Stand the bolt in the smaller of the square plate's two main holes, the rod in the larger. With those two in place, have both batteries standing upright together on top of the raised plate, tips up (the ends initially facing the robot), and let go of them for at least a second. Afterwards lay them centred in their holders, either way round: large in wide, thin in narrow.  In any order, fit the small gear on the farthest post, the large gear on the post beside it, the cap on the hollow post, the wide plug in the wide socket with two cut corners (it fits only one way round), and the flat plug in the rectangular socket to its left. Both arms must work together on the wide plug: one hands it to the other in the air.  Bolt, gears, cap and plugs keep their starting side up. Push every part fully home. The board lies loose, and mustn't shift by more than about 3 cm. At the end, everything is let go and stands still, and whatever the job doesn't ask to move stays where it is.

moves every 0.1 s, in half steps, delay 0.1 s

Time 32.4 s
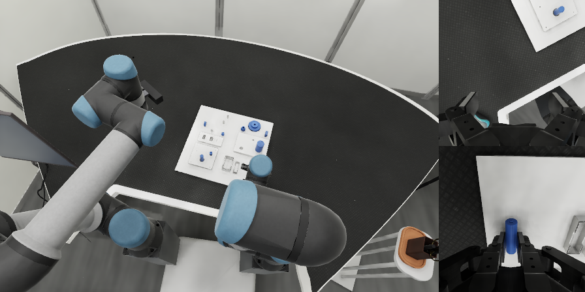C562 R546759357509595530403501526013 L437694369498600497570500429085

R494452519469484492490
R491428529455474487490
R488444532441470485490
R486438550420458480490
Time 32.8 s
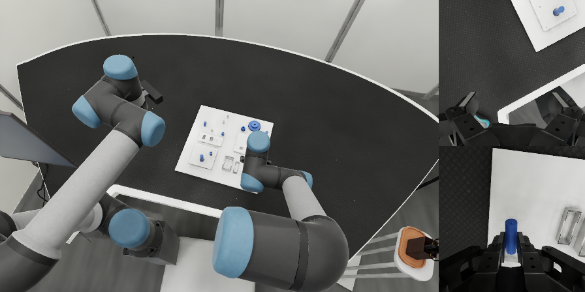C562 R545749361512599508401511513013 L437694369498600497570500429085

R487476547418458479490
R488488549420456480490
R488498549418456481490
R486496550418456481490
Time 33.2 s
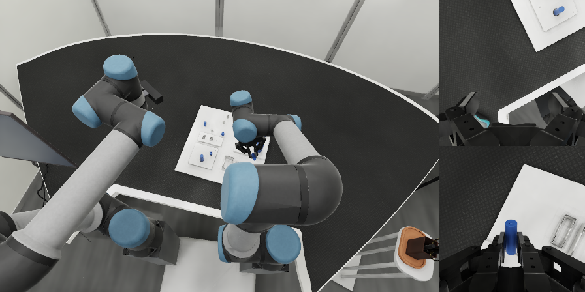C562 R543744368526591469404521482013 L437694369498600497570500429085

R486498550418458479490
R487498552418458479490
R488514549423460481490
R489530546430462483490
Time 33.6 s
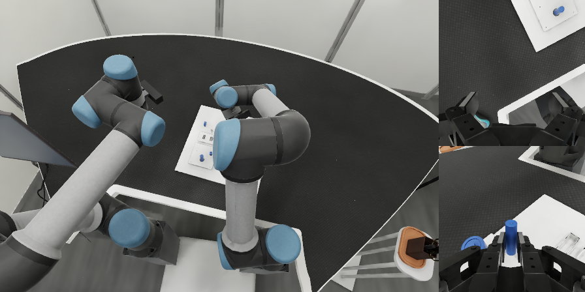C562 R540743379552556436418512444013 L437694369498600497570500429085

R493546528455476489490
R495550517475486494490
R499534503493496498490
R499518503
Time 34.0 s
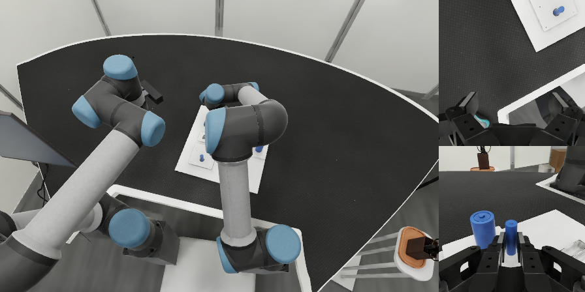C562 R539750383564535432427500432013 L437694369498600497570500429085

R500504500
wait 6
R500502500
R500504500
R500506500
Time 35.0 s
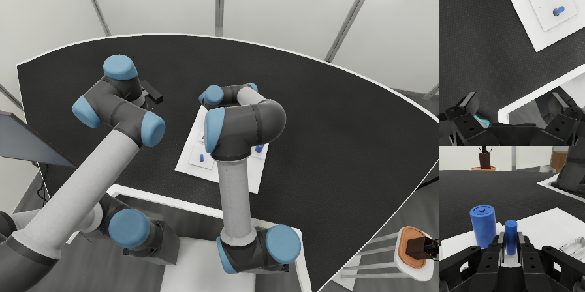C562 R539752384565534432428500431013 L437694369498600497570500429085

R500508500
R499508498
R499508498497500499490
R499506498
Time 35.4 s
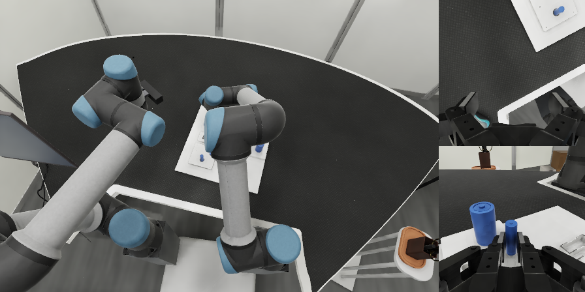C562 R539753384565534432428500431013 L437694369498600497570500429085

R500504500
hold
hold
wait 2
R500502500500500500518
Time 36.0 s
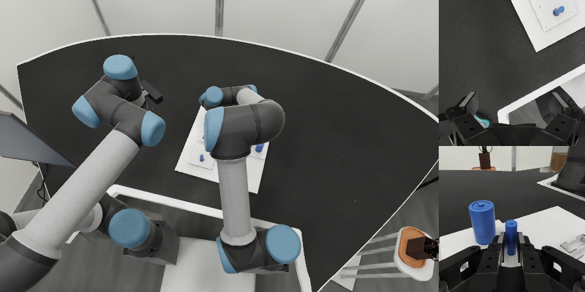C562 R539753384565533432428500431013 L437694369498600497570500429085

R498502501500500500518
R500502500500500500518
R500500500500500500509
hold
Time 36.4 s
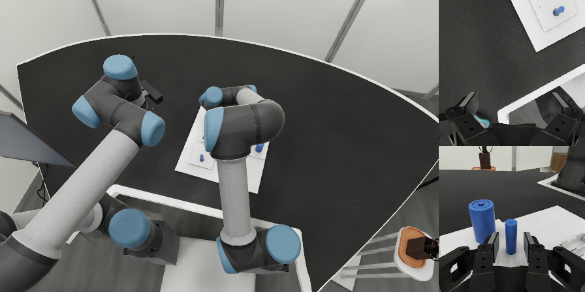C562 R539754384565533432428500431031 L437694369498600497570500429085

R500500500
R498502501
hold
R499502503
R499502503
R497504503503500501500
R497504503
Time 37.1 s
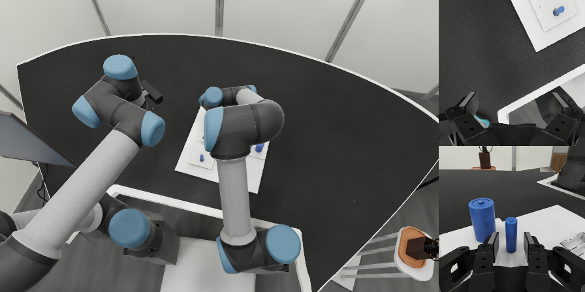C562 R539754384565533432428500431031 L437694369498600497570500429085

hold
hold
hold
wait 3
R500500500500500500487
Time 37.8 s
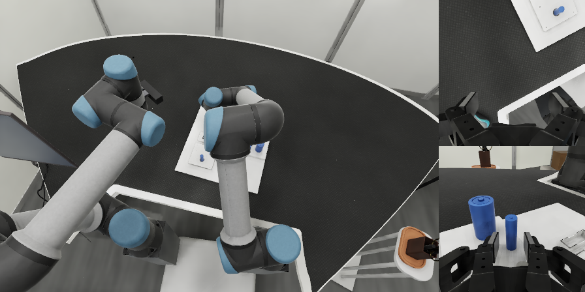C562 R539755384565534432428500431031 L437694369498600497570500429085

R500500500500500500487
R500500500500500500480
R500500500500500500492
R500500500500500500482
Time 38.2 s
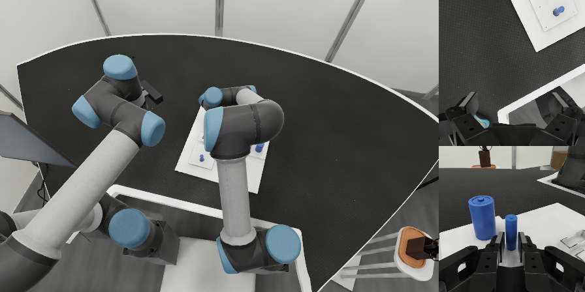C562 R539755384565534432428500431016 L437694369498600497570500429085

R500500500500500500487
R500494500500500500487
R500490500500500500487
R497476497507504502490
